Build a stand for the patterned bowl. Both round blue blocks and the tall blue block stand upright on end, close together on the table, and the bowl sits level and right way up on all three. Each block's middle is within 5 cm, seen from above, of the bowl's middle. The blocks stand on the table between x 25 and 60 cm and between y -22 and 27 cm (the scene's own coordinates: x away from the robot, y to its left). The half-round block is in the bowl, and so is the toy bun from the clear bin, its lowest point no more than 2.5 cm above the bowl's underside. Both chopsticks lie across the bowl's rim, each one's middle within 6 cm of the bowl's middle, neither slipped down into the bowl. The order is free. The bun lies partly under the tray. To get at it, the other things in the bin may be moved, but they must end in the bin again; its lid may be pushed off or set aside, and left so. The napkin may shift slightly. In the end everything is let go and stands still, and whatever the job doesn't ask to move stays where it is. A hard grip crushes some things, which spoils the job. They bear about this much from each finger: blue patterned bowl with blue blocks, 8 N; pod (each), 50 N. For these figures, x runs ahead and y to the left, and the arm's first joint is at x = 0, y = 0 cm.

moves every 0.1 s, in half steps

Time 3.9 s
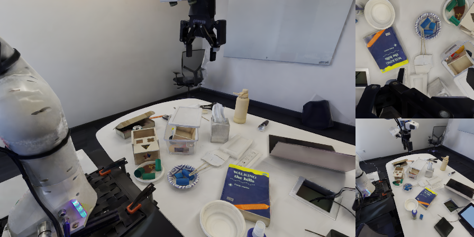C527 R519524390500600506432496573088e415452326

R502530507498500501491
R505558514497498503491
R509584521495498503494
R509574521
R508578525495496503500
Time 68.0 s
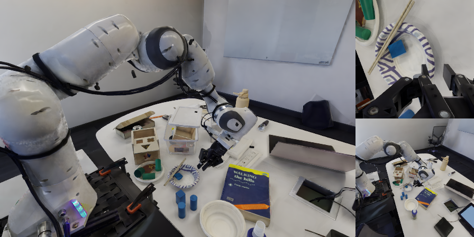C527 R527651412440580495578560517028e485515385

R501494482485500502500
R501496482485500502500
R500498485487500501500
R498500491491498502500
R499500496
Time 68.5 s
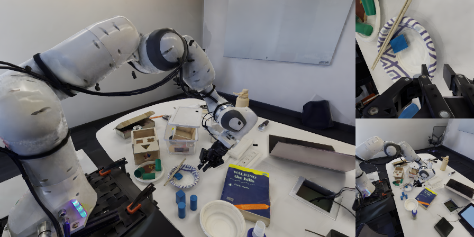C527 R527650410439579490577562514028e485516385

hold
hold
hold
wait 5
R488512499
R476526496
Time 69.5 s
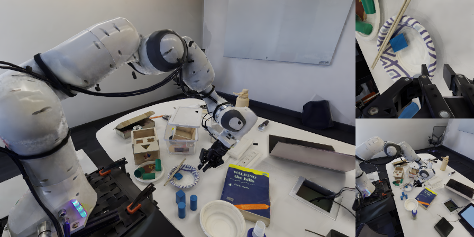C527 R527650410439578488577562513028e485516386

R466540495
R460548495
R461550498
R465546501505502497500
R474530503505502495500
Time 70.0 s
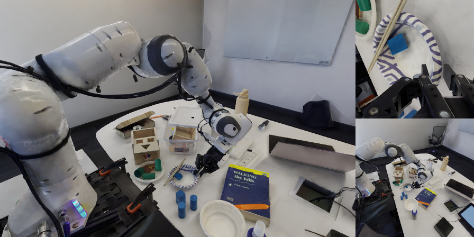C527 R522658408438577486576563513028e485519387

R484518506507502496500
R490508508507502496500
R492504508507504498500
R488504507508504502500
R484504506507504506500
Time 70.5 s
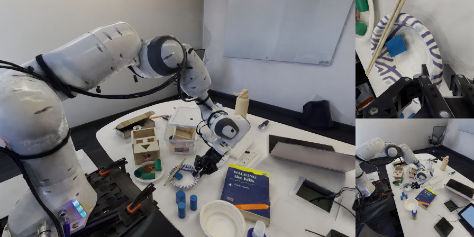C527 R521659408438577487577563512028e485520388

R480504505506502510493
R474504503505502514493
R472506503504502516495
R474506503504502516500
R484506506505502512500
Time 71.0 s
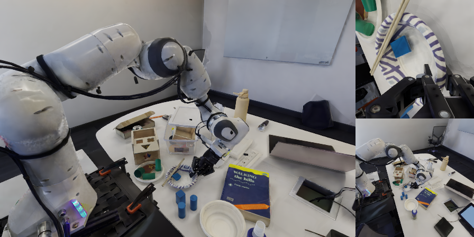C527 R516659407434574486573568511021e485521388

R493504509506502508500
R499502510507502506494
R501500511507502506494
R501500511507502506500
R502502509507502506500
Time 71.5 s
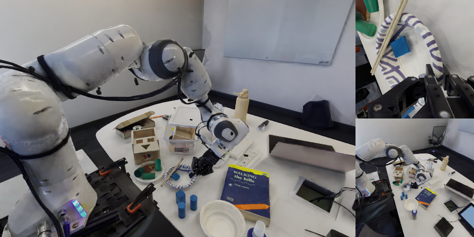C527 R516659407432572486571569511015e485522387

R500504506505502504500
R501504504
hold
hold
hold
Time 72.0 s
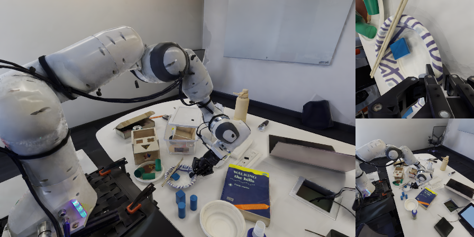C527 R516660408431572488571570512015e486523386

hold
R497498497499500502500
R495498496498500506500
R494500498498500508500
R494502498497500510500
